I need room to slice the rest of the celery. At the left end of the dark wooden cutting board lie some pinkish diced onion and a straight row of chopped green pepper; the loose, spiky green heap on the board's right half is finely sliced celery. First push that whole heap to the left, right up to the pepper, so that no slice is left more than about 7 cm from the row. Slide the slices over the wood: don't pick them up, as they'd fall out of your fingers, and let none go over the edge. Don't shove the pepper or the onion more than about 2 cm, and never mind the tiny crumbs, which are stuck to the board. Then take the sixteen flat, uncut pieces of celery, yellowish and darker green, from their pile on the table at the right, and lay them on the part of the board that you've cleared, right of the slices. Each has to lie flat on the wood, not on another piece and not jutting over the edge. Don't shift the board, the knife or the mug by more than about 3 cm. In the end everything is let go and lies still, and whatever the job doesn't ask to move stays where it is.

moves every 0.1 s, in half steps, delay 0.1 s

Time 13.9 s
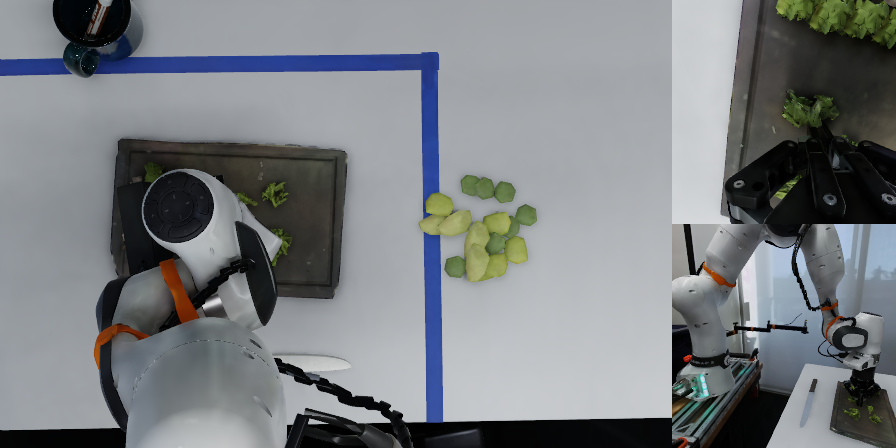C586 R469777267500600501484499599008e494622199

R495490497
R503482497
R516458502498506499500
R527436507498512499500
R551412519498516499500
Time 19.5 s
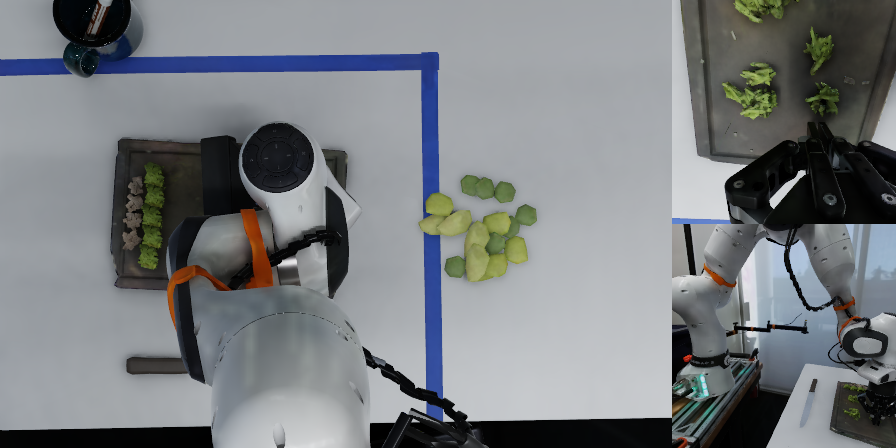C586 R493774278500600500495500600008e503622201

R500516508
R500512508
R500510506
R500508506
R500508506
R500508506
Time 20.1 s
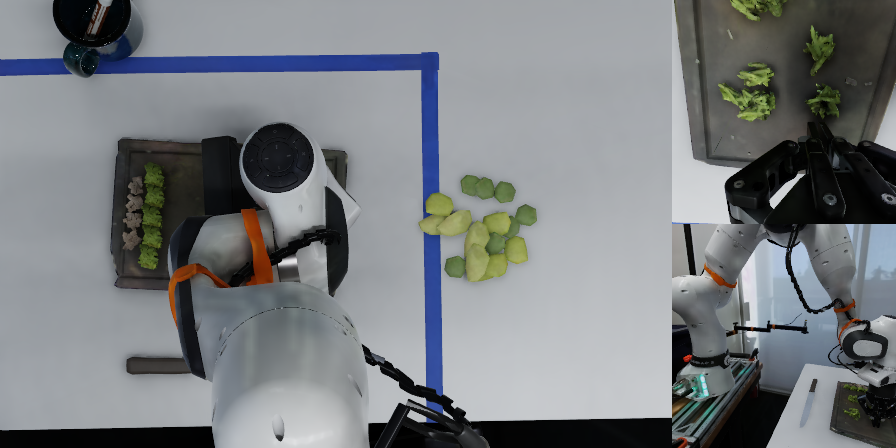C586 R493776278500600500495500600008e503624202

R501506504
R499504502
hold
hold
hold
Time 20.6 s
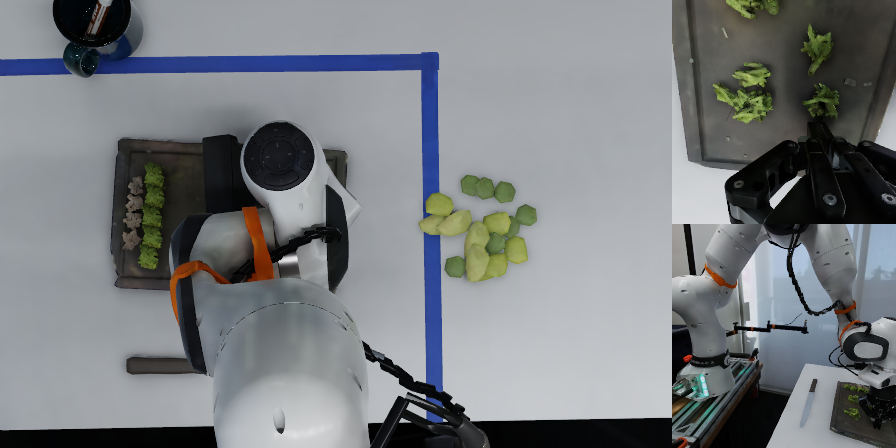C586 R493777279500600500495500600008e503625203

R490498499
R480500499
R464500497
R452502496
R437502494
R429502494
R425502493
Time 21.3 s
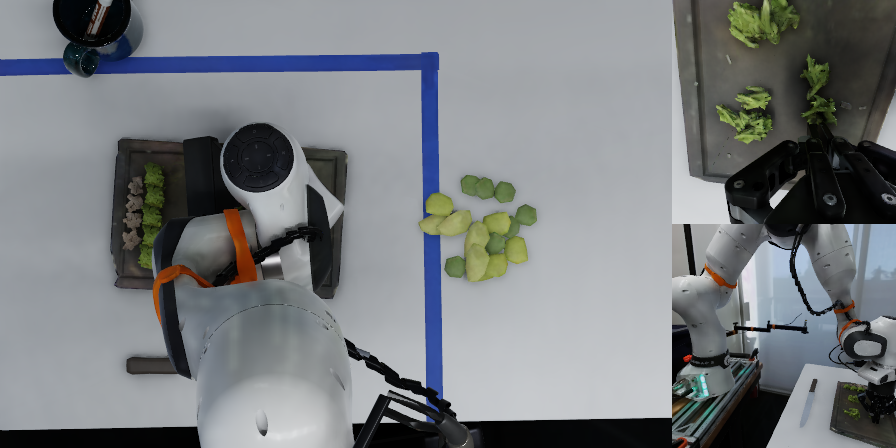C586 R486777279499600500493500600008e501625203

R427502493
R429502494
R431502494497504497500
R432502492497504497500
R432502492497504497500
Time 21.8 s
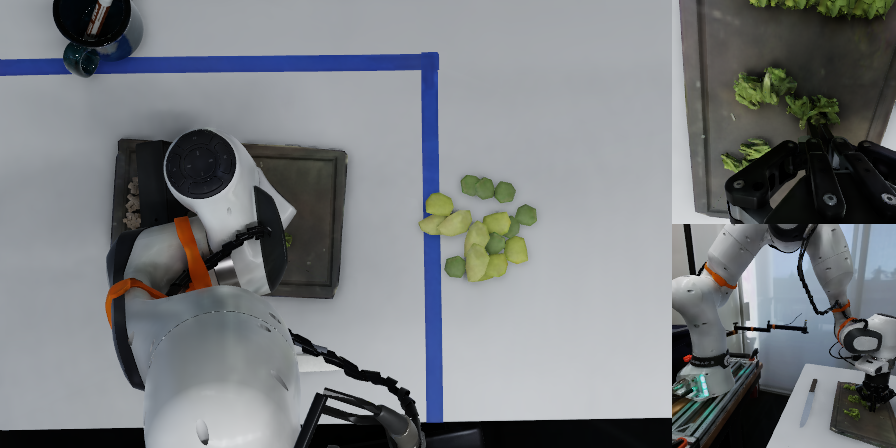C586 R472777278498600501492499600008e494626202

R438500492497506495500
R444500492497506495500
R456500493497506495500
R469500494497504495500
R483498495495504495500
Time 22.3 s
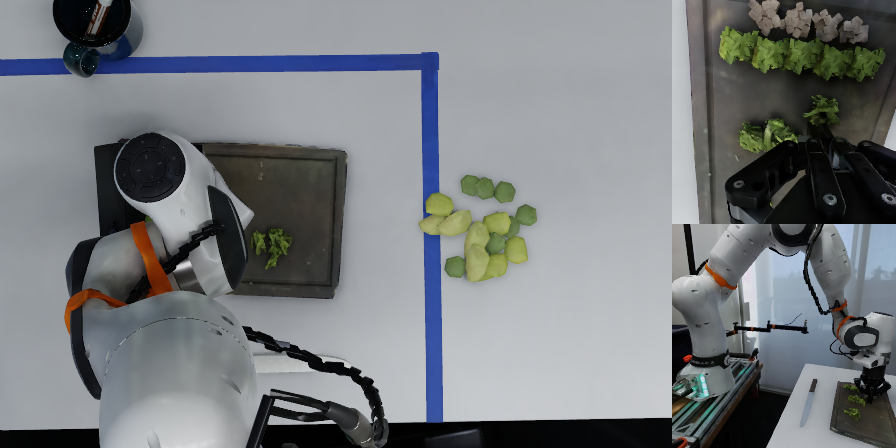C586 R460777277498600502492498600008e490628201

R491498496495506495500
R501490496497506495500
R507482496497506495500
R518458494497508495500
R527436493497510495500
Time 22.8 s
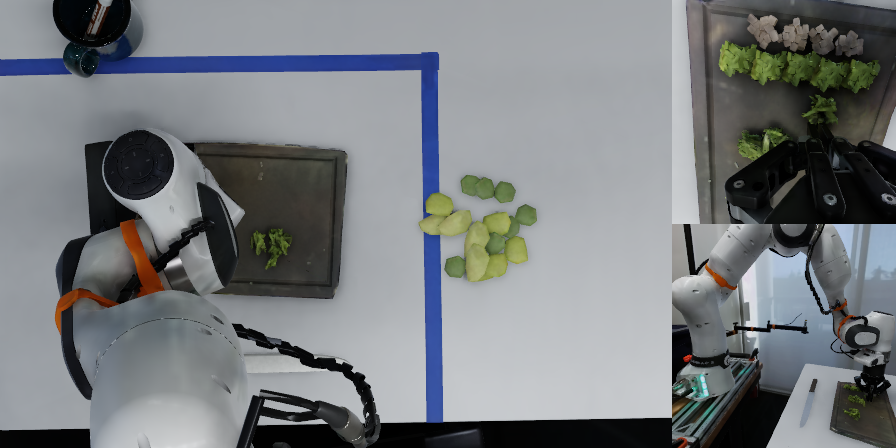C586 R458776278498600501493499600008e489628201

R548412490497512495500
R567396482497512495500
R573390474497512497500
R575388466495510497500
R570390462494508498500
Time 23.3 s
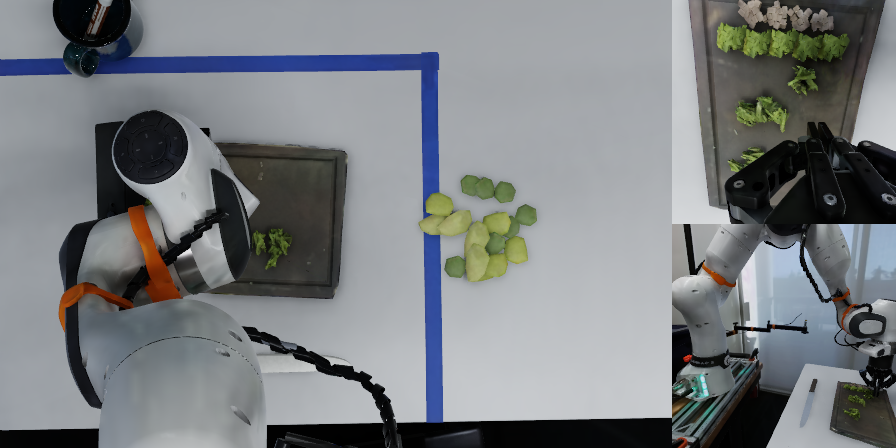C586 R466764281499600502498498600008e492621197

R566390461494506498500
R556420461496504499500
R547448463496504499500
R539474463497504497500
R534488465495504497500
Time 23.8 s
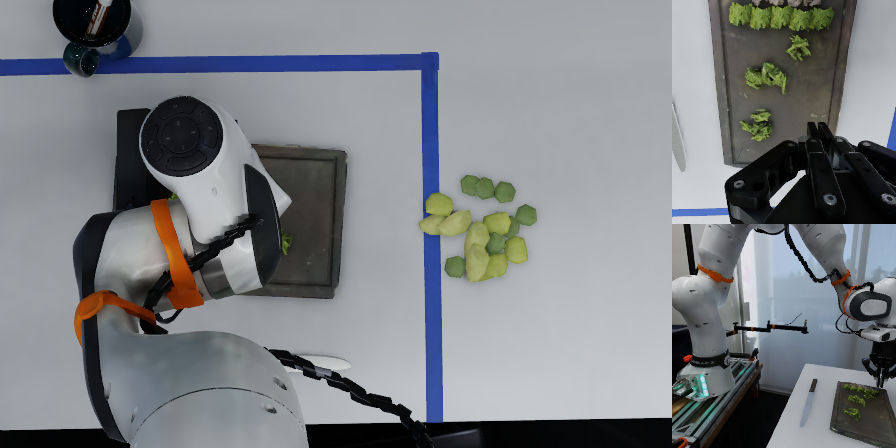C586 R475750280499600502501498600008e498612190

R531492469495504497500
R530488473496506499500
R529486475496508499500
R523486475498506499500
R517484475
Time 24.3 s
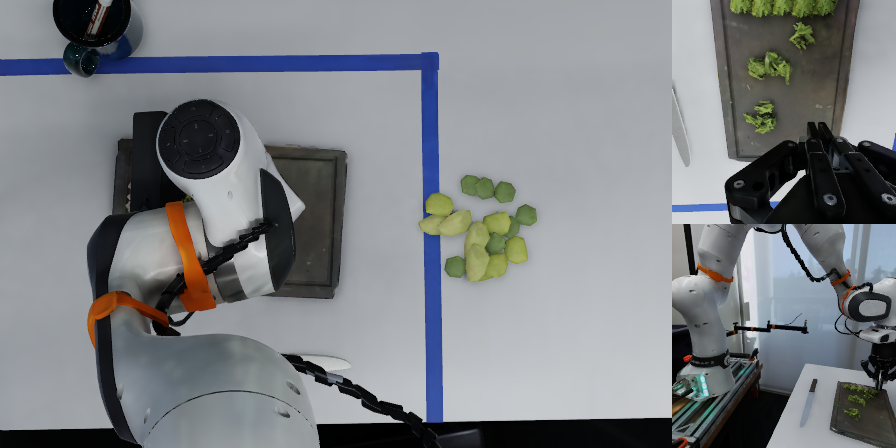C586 R479750279499600501503499600008e499611189

R512484476
R510484478
R510484478
R510486478
R508486479
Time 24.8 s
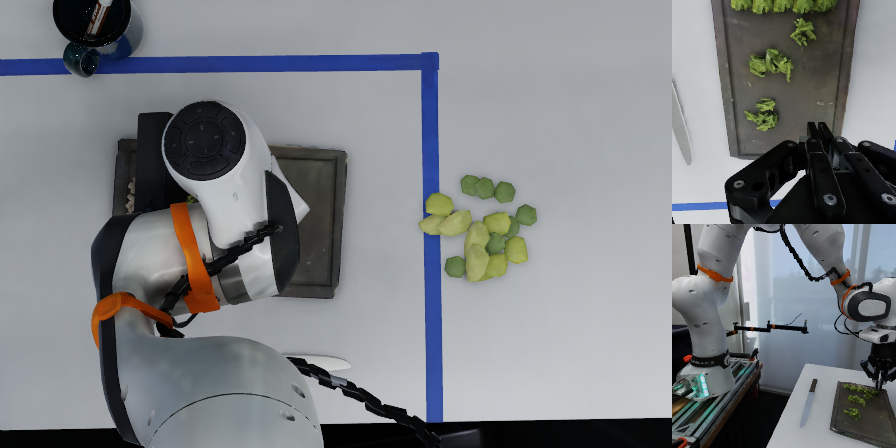C586 R480750278499600501504499600008e499610189

R504488485
R501494490
R497498495
hold
R498504501
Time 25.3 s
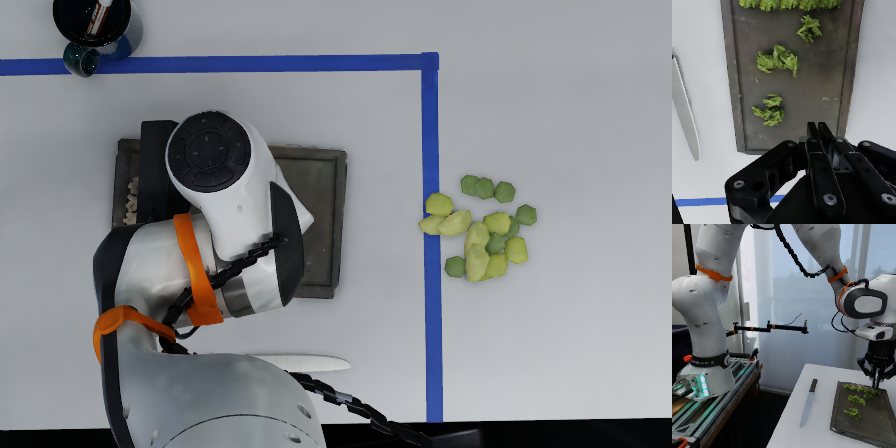C586 R481748276499600500505500600008e500608186

R499504504
R501504504
R501504504
R499504504
R499504504
R499504504
R498504506
R498502506
R498502506
R498502506
R498502506
